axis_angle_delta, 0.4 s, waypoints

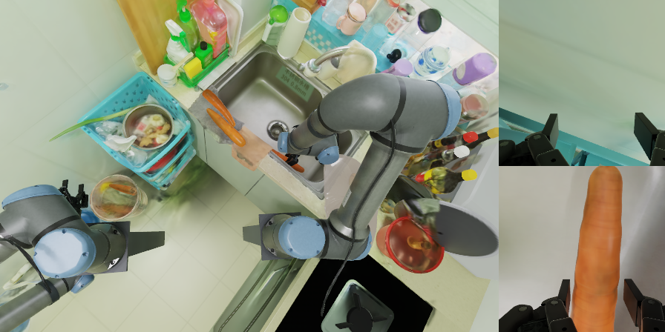R 336 -407 675, -24 30 -92, -87 36 34, 51. L 264 531 624, 99 6 -11, 8 35 93, 71. Camera 34 -57 1748, 25 -15 -96, -6 -99 14

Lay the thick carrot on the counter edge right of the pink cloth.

right position: -0.4 0.4 -1.4; rotation: 0.48 0.69 0.53 0.1
left position: 0.0 0.0 0.0; gripper: 7.0
